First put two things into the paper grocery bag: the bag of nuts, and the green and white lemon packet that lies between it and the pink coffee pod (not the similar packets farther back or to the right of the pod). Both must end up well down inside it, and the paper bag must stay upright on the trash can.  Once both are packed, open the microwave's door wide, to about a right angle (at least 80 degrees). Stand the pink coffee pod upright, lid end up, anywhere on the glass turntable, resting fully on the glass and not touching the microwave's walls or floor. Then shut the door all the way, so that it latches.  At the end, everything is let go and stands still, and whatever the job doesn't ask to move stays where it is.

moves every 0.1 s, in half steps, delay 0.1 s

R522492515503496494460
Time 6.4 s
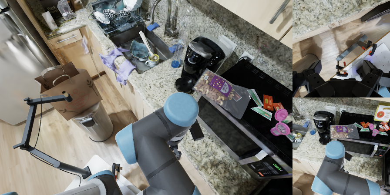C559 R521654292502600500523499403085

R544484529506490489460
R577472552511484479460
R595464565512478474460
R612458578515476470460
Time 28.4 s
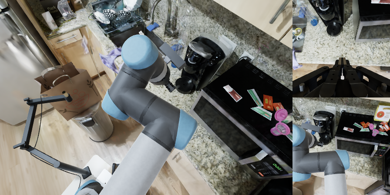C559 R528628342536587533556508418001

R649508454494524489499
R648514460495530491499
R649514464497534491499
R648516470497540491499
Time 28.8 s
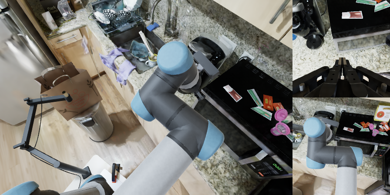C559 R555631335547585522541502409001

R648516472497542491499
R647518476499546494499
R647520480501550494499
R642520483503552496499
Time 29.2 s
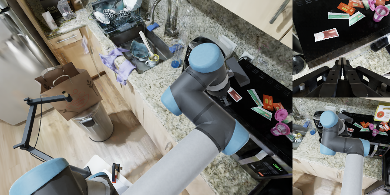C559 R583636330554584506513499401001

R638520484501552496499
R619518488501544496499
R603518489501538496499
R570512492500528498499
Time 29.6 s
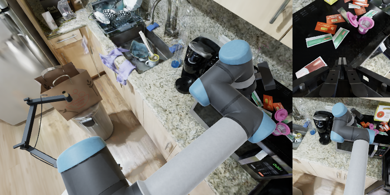C559 R606640328556582490484500401001

R552508492500520500499
R525502496500510500499
R510498498
R498496500
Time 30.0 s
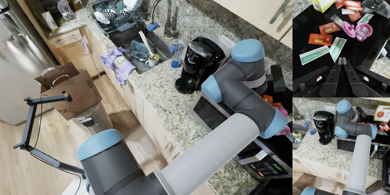C559 R613641327556582485475500403001

R498496500
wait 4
R522512499
R547528499
R573544497
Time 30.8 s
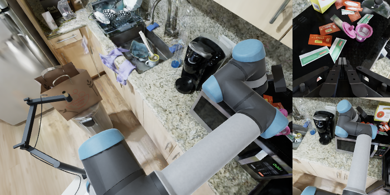C559 R616643327555582485475500403001

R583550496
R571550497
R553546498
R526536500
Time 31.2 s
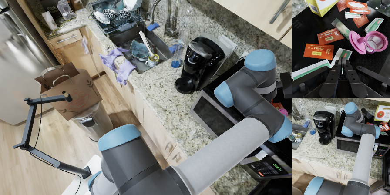C559 R628652326555582485475500403001

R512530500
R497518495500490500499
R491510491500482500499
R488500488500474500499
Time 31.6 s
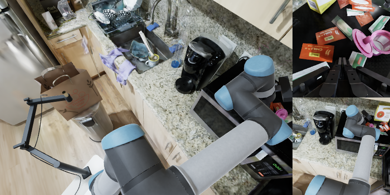C559 R629656325556582488480500402001

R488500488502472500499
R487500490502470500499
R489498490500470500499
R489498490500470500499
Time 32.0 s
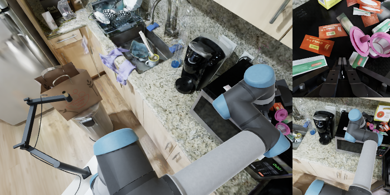C559 R627656324557582499498500400001

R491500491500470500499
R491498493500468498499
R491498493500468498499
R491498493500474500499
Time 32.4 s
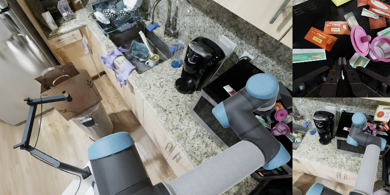C559 R625656323556582510518500402001

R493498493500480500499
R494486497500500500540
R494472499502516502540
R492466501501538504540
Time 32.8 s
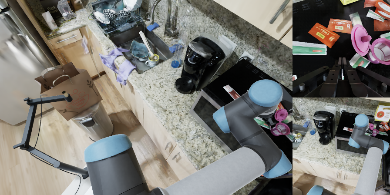C559 R624653322555582512521500402014

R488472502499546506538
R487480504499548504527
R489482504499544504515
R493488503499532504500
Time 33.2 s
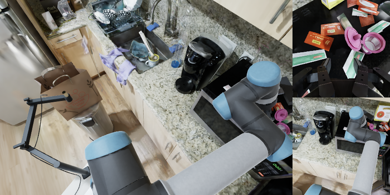C559 R622649322554584496492500400052

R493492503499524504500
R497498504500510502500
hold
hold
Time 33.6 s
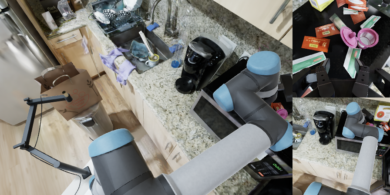C559 R621647323552585490482500402052

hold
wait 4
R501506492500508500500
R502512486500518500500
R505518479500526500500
